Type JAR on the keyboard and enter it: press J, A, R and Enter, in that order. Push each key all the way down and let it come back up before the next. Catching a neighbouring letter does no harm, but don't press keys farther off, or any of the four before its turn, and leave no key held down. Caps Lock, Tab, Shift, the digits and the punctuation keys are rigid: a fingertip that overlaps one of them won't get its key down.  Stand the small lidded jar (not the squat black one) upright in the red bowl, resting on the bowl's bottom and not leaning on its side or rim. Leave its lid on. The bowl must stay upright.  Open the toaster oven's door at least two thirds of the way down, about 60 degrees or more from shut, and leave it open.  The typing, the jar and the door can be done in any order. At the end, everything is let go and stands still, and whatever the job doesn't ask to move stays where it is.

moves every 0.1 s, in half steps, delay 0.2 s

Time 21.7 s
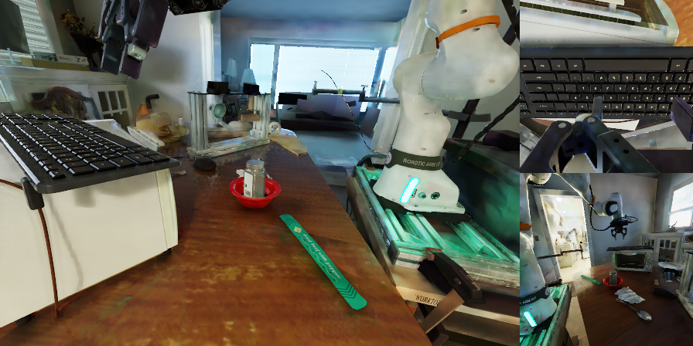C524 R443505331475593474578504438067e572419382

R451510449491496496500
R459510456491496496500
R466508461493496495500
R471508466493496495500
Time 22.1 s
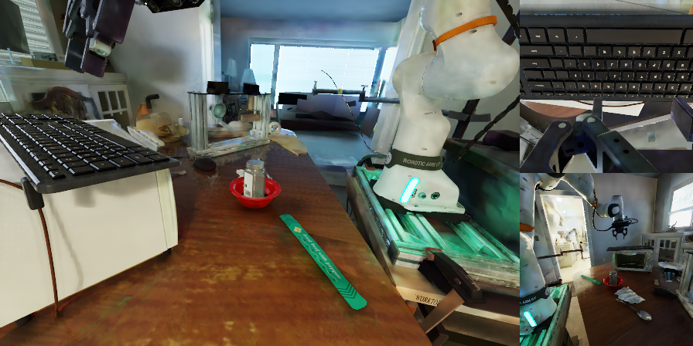C524 R437505325474592471579504439067e566423380

R476508467495496494500
R478508471495496494500
R480510470495498494500
R482510474495498494500
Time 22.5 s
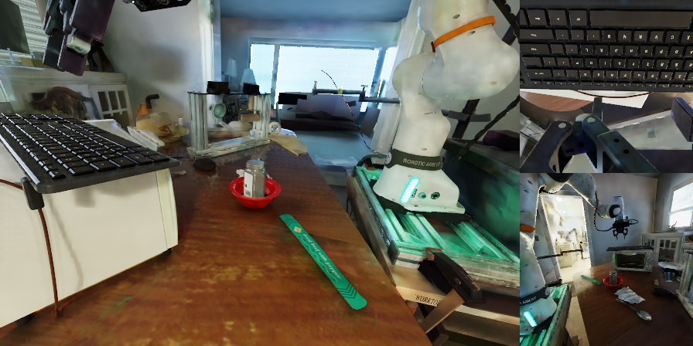C524 R434505322473591470580504440067e563425379

R486512478495498494500
R491512482496496493500
R494512485496496493500
R495510487496496493500
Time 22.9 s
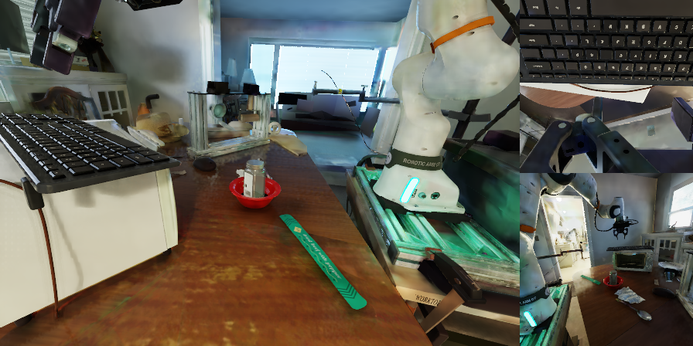C524 R432505321473591469579503439067e562426378

R497510486496498493500
R498510488496498493500
R496510488496498493500
R495506491495498496500
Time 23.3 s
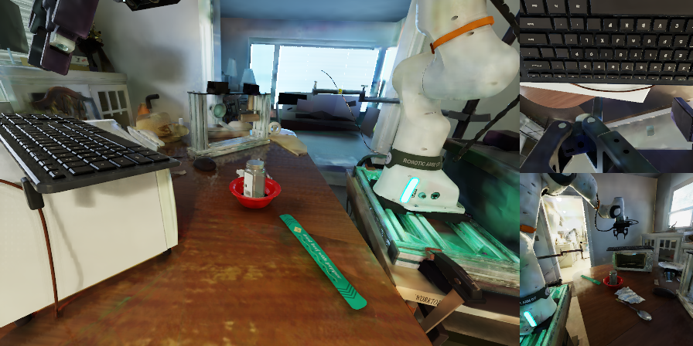C524 R432506320474591469580502440067e560427378

R497504495
R499500498
hold
R502496504
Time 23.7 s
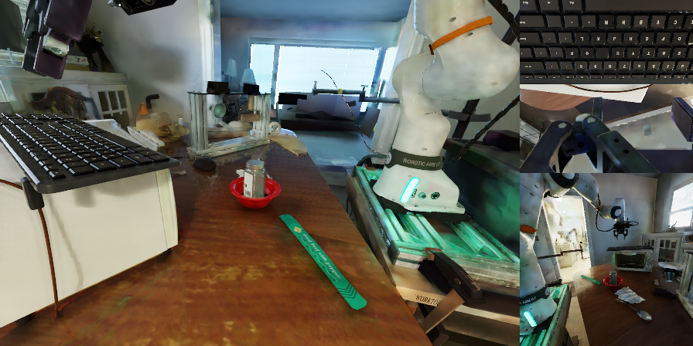C524 R431507318476591468580500440067e559428378

R502498504
R502498504
R504500503
R504500503
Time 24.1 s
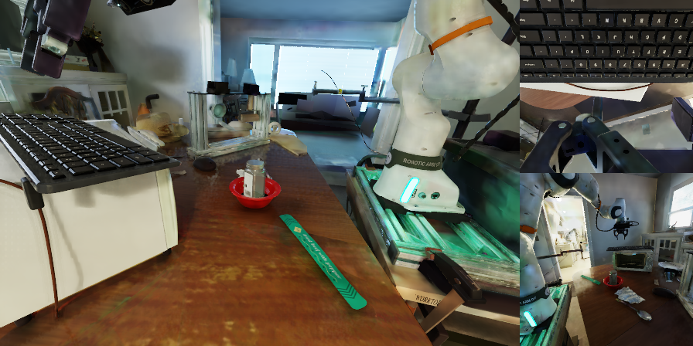C524 R431507319476591467580500440067e559428378

R504500500
R504500500
R504500503
R504500503
R504500503
R501526515497500504460
R499548523492500506460
R496560531489500510460
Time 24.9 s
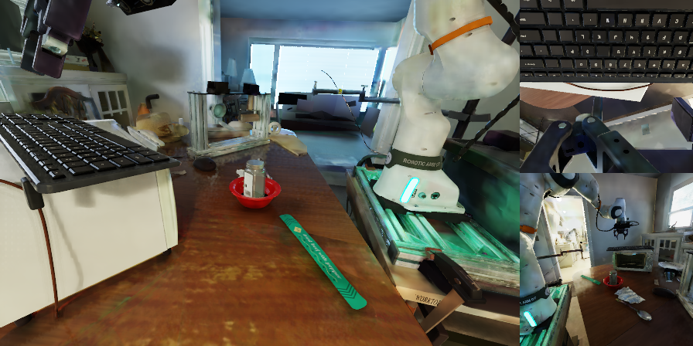C524 R431507319476591467581499441066e558428378

R494554528491500509460
R495546521493500508460
R495538512496500509464
R494534505496500509473
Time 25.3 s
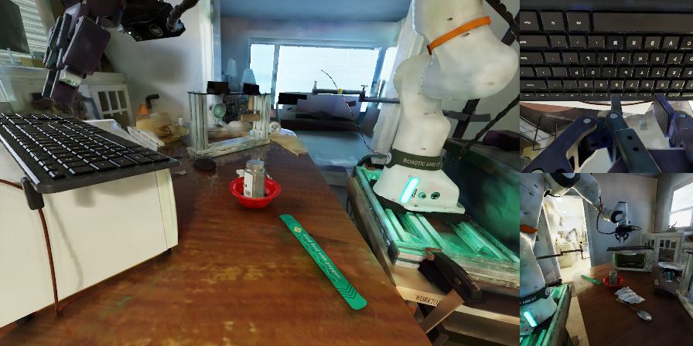C524 R431515323475589462581498442027e558428380

R491532505497502508482
R490528503497502508492
R488526504498502505500
R488524504498502505500
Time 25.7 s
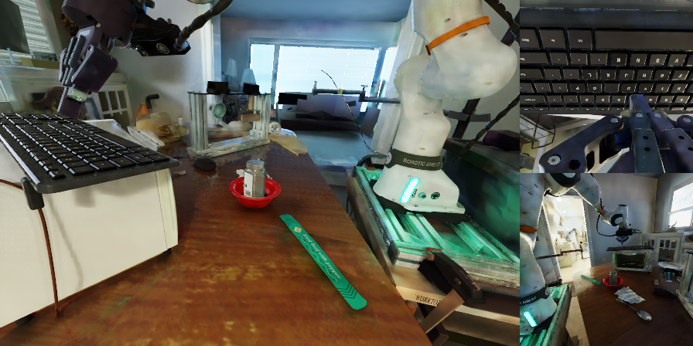C524 R432519324474588460581498442000e558428381

R487524505497502506500
R486522503497502508500
R488516502499502507500
R488512499501502506500
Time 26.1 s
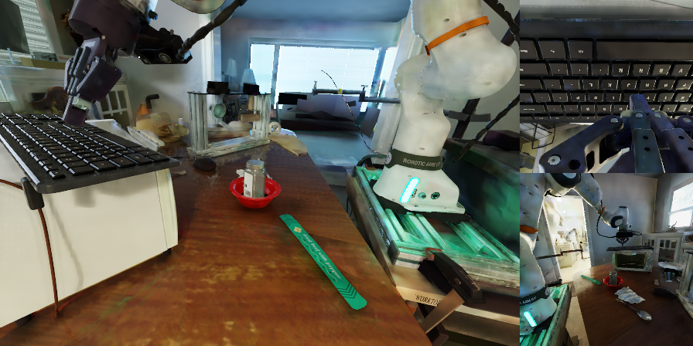C524 R431522325474587459581498442000e557429381

R487506498
R488504499
R488504499
R488504499
R490506498
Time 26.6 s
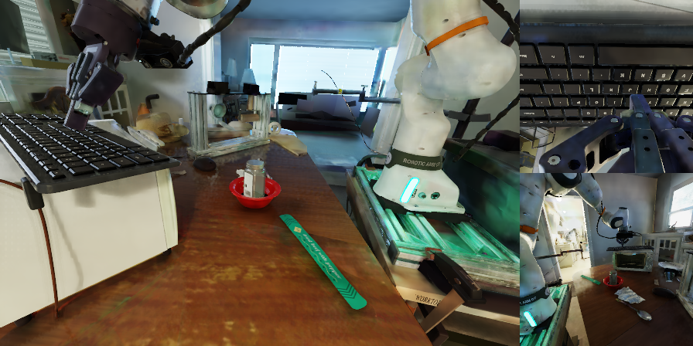C524 R431523325473587459581498442000e557429381

R493506499
R496504500
hold
hold
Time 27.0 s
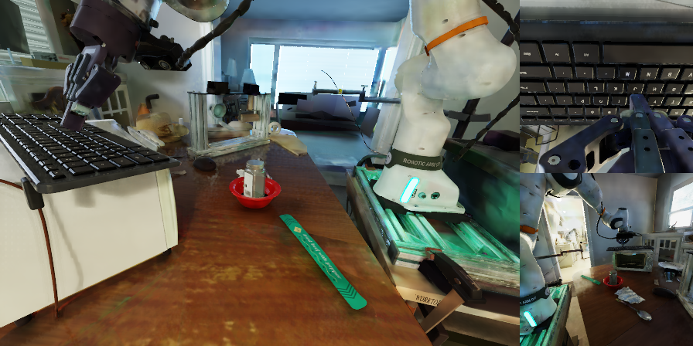C524 R430524325471587460581500441000e556429381

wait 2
R500506500
R500512500
R500516500
R500522500
R503522501
R503516501
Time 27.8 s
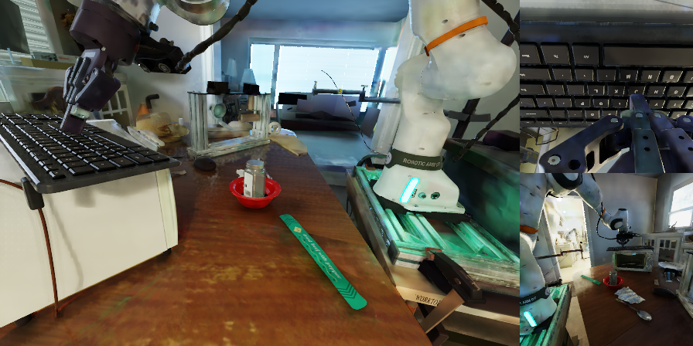C524 R430525325471587460581500441000e556430381

R503510501
R503506501
R503506501
R503506501
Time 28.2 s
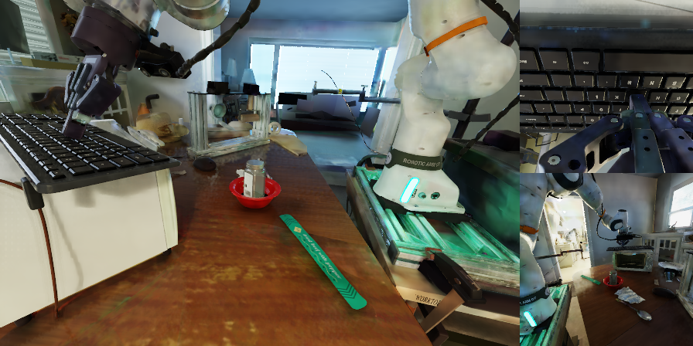C524 R430526325470587460581500441000e556430381

R503506501
R503506501
R503506501
R503506501
R503506501
R503506501
R503506501
R503506501
R503482501
R503456501
R508442498
R512430493
R538440478
R562458463
R568474462
R579482456
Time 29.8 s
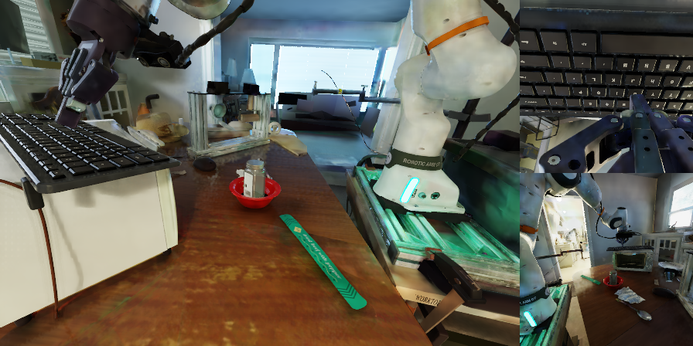C524 R431521323470586459581501442000e558428381

R574484461
R572484465
R560480473
R550484478
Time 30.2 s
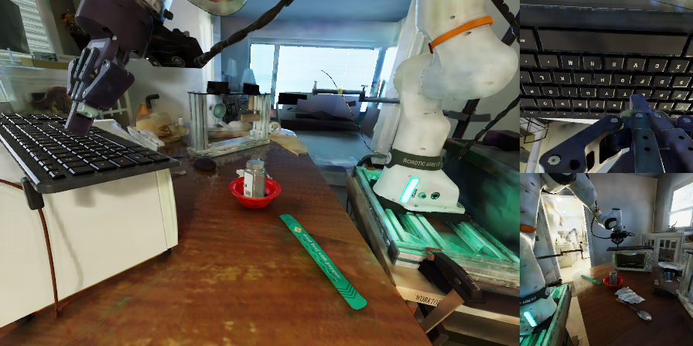C524 R442523314472587459582500443000e563425379

R540484486497506499500
R532488488497506499500
R526486489497506499500
R521484489496506500500
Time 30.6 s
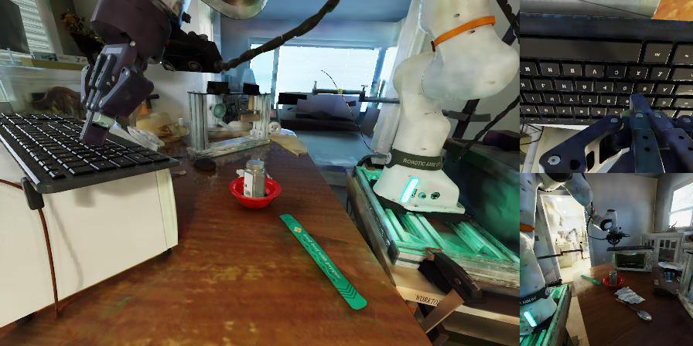C524 R448524311472587460582500443000e566423378

R519482488496506500500
R519480488496506500500
R519482488497506499500
R520484487497504499500
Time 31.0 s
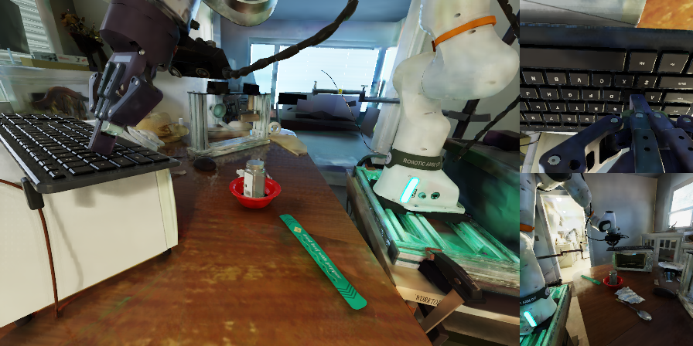C524 R450526310472587460582501443000e567423378

R519482488
R514482493497504499500
R512482496496506497500
R510482497496506497500
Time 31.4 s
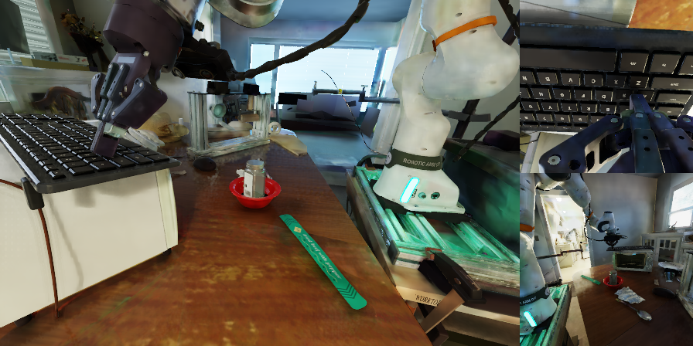C524 R452526309471587460582501443000e567422377

R509482495496506497500
R509482495496506497500
R509482495
R509486495
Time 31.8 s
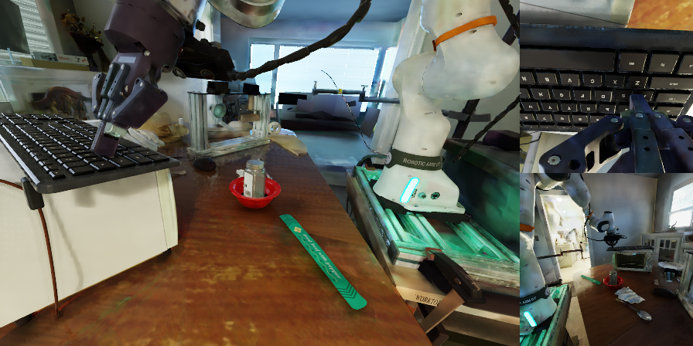C524 R452526309471587460582501442000e568422377

R505490497
R501492502
R496496505
R496498505
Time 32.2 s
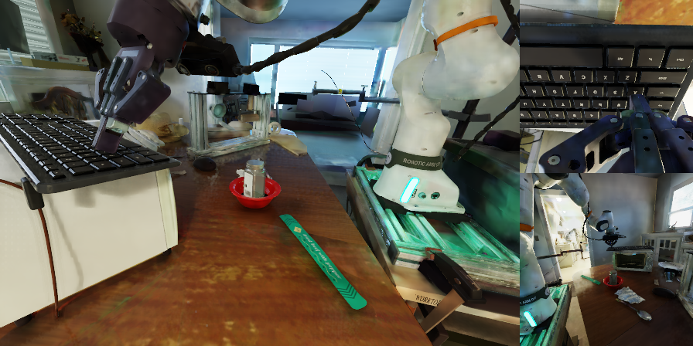C524 R454524308470587460581500441001e569421377

R496500505
R496500505
R496500505
R496500502
hold
